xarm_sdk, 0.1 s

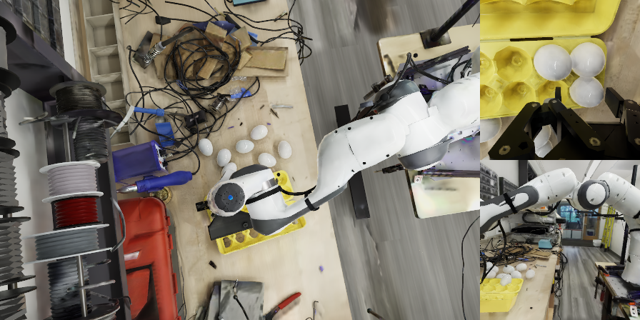R 813 156 57, 15 -4 -99, 98 10 15, 62. Camera 749 219 1263, -3 -15 -99, -99 17 0
arm.set_servo_cartesian([812.8, 156.0, 57.2, 171.5, 2.9, 95.6])
arm.set_gripper_position(597)

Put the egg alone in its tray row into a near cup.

arm.set_servo_cartesian([820.2, 154.6, 49.5, 170.0, 2.9, 95.3])
arm.set_gripper_position(598)
